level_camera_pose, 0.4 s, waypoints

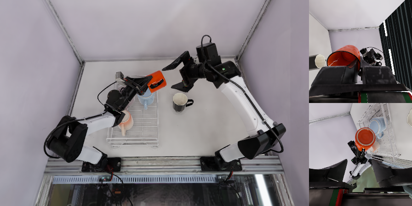R 46 588 474, -68 58 45, 43 81 -40, 87. L -48 636 513, 60 -25 76, -19 -97 -17, 5. Camera 953, -3 86 51, 100 4 0
R512647369432558545543581460087 L488659378560475576481403483005

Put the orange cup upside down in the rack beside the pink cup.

R511650370433560545543580458088 L487655377559469574478405478000
